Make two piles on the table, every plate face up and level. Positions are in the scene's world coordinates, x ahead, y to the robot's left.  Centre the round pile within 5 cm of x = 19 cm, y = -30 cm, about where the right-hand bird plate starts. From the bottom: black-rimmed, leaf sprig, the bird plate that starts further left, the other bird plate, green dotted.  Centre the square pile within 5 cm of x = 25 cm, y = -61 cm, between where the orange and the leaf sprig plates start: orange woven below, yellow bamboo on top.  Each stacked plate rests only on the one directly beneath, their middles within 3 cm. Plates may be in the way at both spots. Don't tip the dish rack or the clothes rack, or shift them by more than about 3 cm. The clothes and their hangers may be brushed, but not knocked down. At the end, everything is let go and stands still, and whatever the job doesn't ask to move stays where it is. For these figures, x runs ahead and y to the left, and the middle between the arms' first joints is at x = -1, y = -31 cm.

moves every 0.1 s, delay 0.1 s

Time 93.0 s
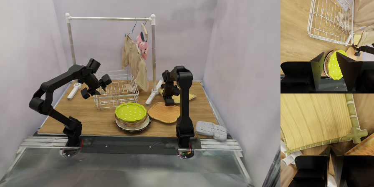C532 R547705553497596529510529405000 L443659509529582550585454526032

R515500493
R514500493
R514501493
R514500493
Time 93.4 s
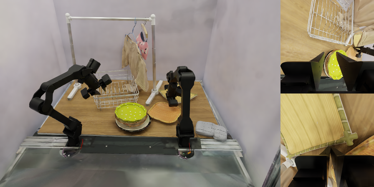C532 R552705551496596529510529405000 L443659509529582550585454526032

R514500494
R515500494
R514500494
R514500495
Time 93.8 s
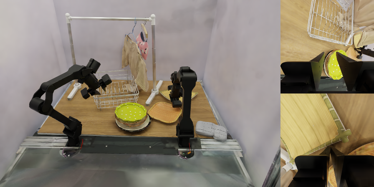C532 R558705548496596529510529405000 L443659509529582550585454526032

R514500496
R513500496
R510498496
R504489495501500500514
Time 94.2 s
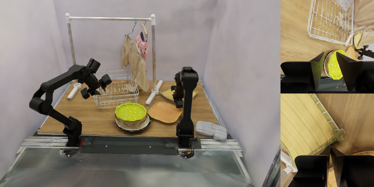C532 R563705547496596529510529405000 L443659509529582550585454526032

R498481495502500500506
R500468494506500501511
R505460493510500501500
R517465494518500502529
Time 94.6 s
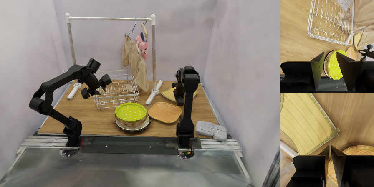C532 R564698545496594533510533406003 L443659509529582550585454526032

R526475495524499503516
R532488495527498503530
R533495496528498503517
R522504496519499502515
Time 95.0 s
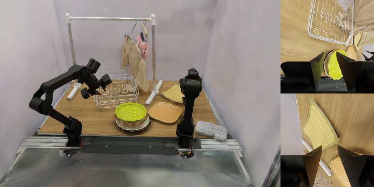C532 R575687543491577563508563423048 L443659509529582550585454526032

R511508498510499501500
R503505500504500500500
R501502500
hold
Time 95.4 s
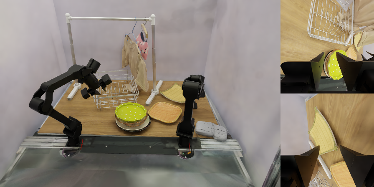C532 R579689542490568573507574433055 L443659509529582550585454526032

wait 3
R498501500500499500500
R497501500
R496501500500498500500
R495502501
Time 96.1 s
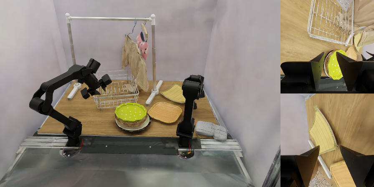C532 R579689542489568573508574433055 L443659509529582550585454526032

R495502501
R495502500500498500500
R496502500
R496501501500498500500
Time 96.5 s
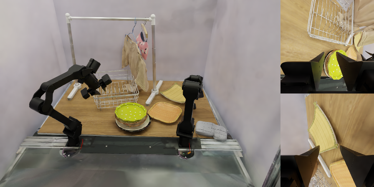C532 R577689543487567573509574433055 L443659509529582550585454526032

R495502501
R496502501500498500500
R495502501
R496502500
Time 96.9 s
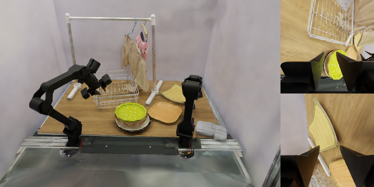C532 R575690543486567572510574433055 L443659509529582550585454526032

R497503500
R499505500
R500505500
R501504500
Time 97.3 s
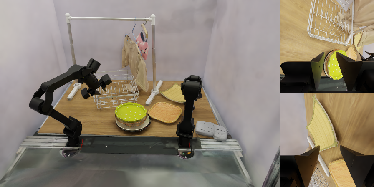C532 R574691543485567572511574433055 L443659509529582550585454526032

R501504500
R500504500
R500505500
R500505500
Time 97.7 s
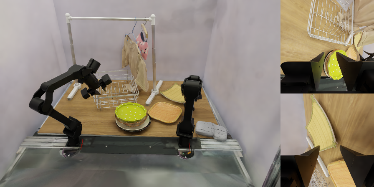C532 R574693543485567572511574433055 L443659509529582550585454526032

R500505500
R499505499
R500505500
R500505500
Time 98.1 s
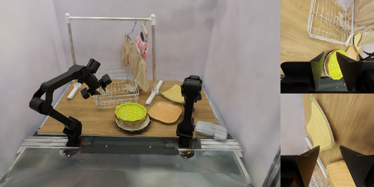C532 R574695543485567572511574433055 L443659509529582550585454526032

R500504500
R500504500
R500505500
R500505500
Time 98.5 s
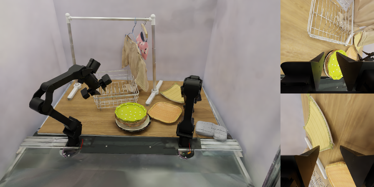C532 R574697543485567572511574433055 L443659509529582550585454526032

R500505500
R500505500
R500505500
R500505500
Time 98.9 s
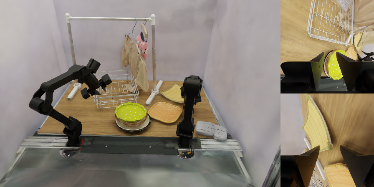C532 R574698543485567572511574433055 L443659509529582550585454526032

R500504500
R499504500
R500504500
R500504500
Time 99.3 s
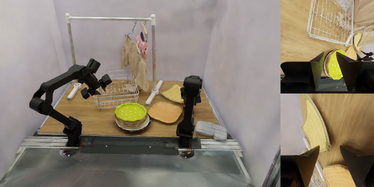C532 R574700543485567572511574433055 L443659509529582550585454526032

R500504500
R500504500
R500504500
R500504499
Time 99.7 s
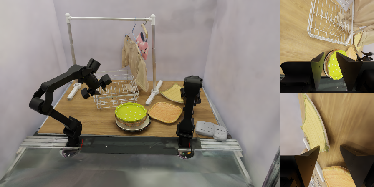C532 R574701543485567573511574434055 L443659509529582550585454526032

R500500500
hold
hold
hold
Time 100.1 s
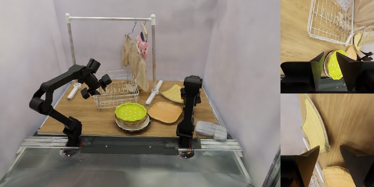C532 R574701543485567573511574434055 L443659509529582550585454526032

R500499501
R499497503
R498497507
R498498512
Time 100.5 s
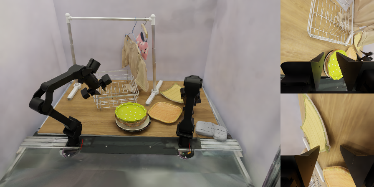C532 R574701543485568572511574433055 L443659509529582550585453526032

R498499515
R498499515
R498499515
R498499515
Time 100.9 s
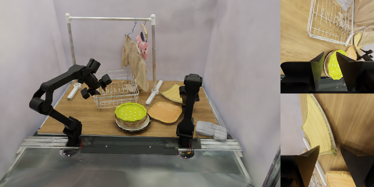C532 R573701549485568572511573433055 L443659509529582550585453526032

R498500511
R499500508
R501499501501500500460
R501499496501500500460
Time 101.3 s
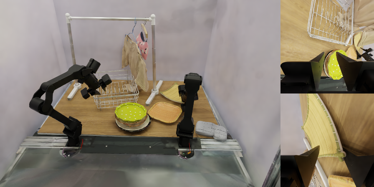C532 R572701553485568572511574433048 L443659509529582550585453526032

R501500496500500500460
R500498500501500500481
R500499500500500500489
R499501499500500500490
